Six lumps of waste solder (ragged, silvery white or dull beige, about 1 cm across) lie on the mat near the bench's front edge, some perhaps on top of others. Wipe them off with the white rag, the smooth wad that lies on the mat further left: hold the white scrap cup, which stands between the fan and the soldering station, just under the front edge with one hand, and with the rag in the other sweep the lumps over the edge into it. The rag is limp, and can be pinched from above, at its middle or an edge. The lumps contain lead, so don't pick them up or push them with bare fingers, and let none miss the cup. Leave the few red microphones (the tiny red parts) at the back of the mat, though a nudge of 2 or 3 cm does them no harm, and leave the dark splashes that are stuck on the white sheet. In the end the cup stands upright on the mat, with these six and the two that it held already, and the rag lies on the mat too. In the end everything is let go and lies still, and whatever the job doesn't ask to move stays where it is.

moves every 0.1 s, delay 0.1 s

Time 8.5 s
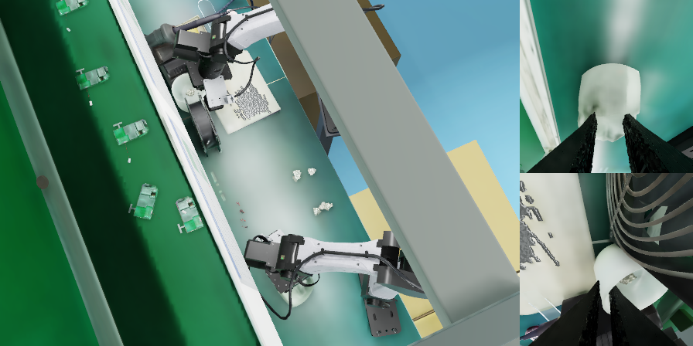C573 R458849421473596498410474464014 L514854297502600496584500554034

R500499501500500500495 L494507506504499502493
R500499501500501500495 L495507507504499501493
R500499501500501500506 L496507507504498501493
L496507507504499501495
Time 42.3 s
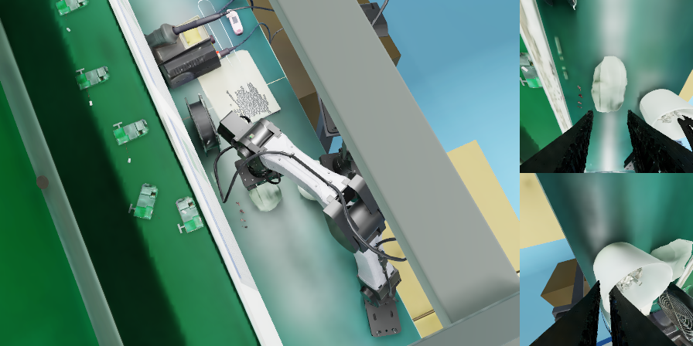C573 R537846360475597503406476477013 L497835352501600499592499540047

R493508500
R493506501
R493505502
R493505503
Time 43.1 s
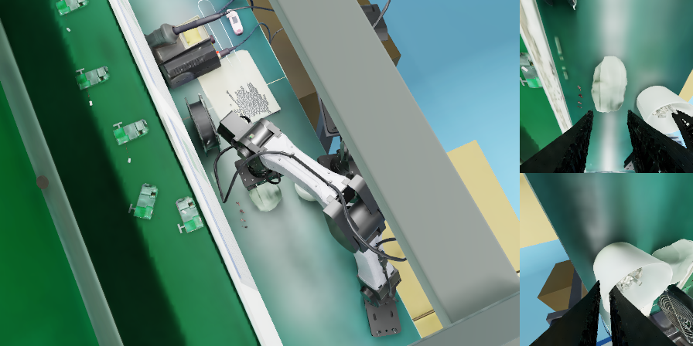C573 R536848360473596503406474477013 L497835352501600499592499540047

hold
hold
hold
hold
R501500501500500499514
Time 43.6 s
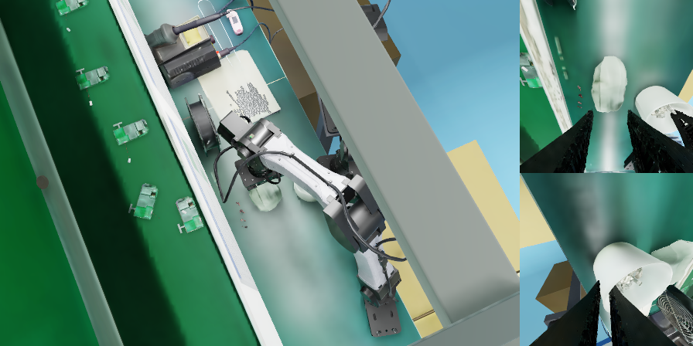C573 R535848360472596502407473476013 L497835352501600499592499540047

R502500501500500499509
R502500501
R503500501
R506490501
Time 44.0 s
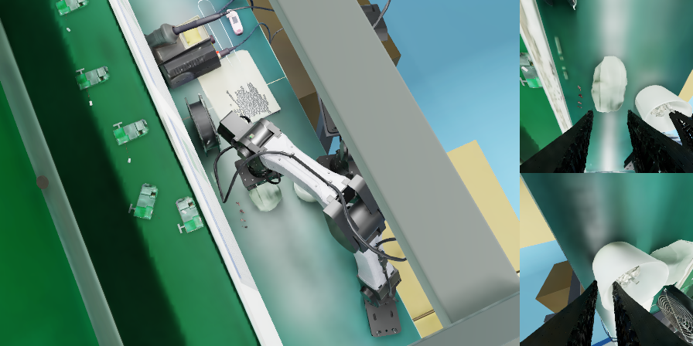C573 R535848360472596502407473476022 L497835352501600499592499540047

R509480501
R513465501
R517450500
R518447501
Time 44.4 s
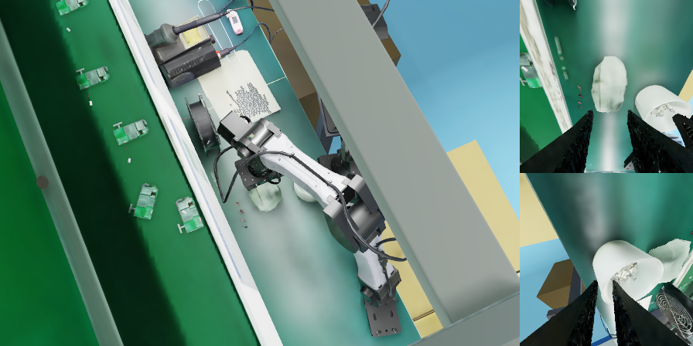C573 R537843358472596502407473476022 L497835352501600499592499540047

R516452506
R511469512503502500500
R507481513503502500500
R505488512502502500500
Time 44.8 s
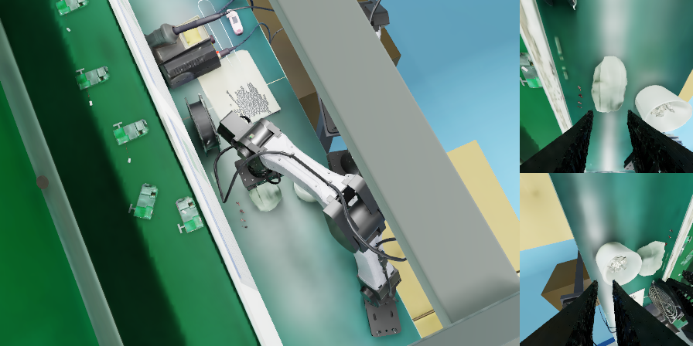C573 R540833357472596501407473476022 L497835352501600499592499540047

R504489508
R505489506
R505489505
R504489503
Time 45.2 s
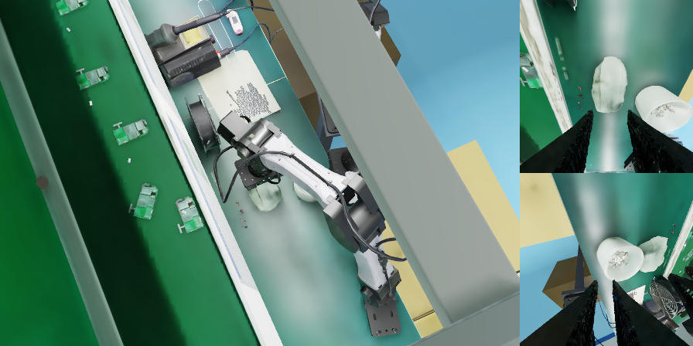C573 R540833359472596503407473476022 L496835352501600499592499540047

R503492501
R502496501
hold
hold
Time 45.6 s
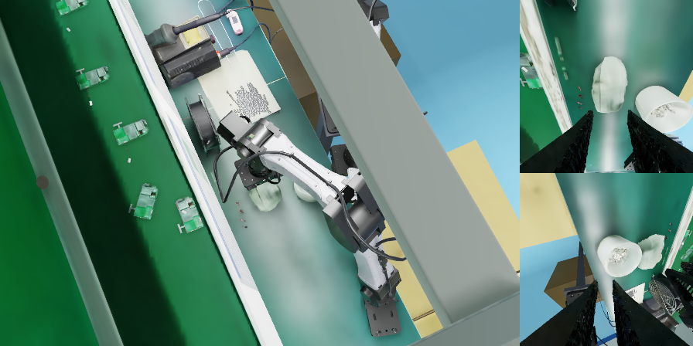C573 R541830359472596502406473477022 L496835352501600499592499540047

hold
hold
hold
hold
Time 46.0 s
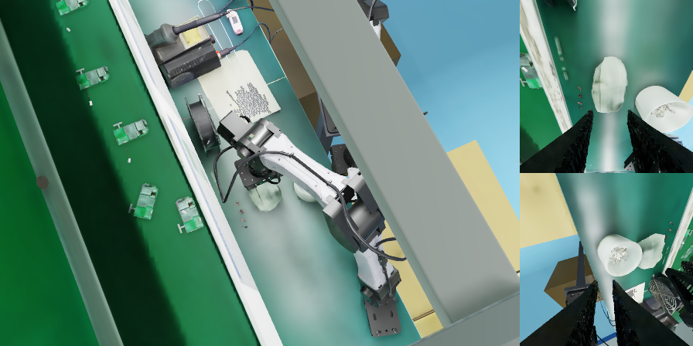C573 R541830360472596502406473477022 L496835352501600499592499540047

hold
hold
hold
hold
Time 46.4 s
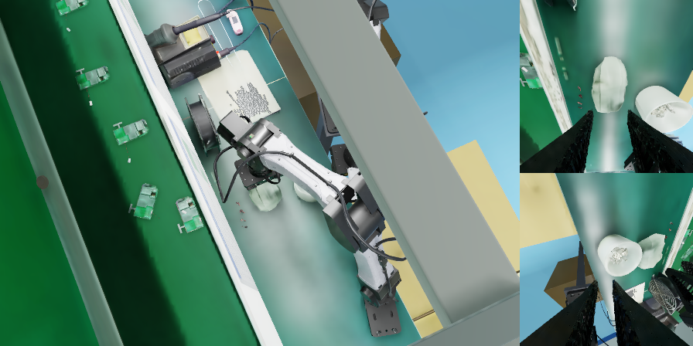C573 R541830360472596502406473477022 L496835352501600499592499540047

hold
hold
hold
hold
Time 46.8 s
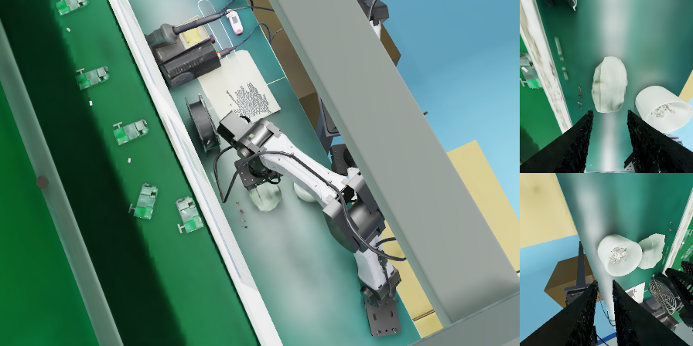C573 R541830360472596502406473477022 L496835352501600499592499540047

done
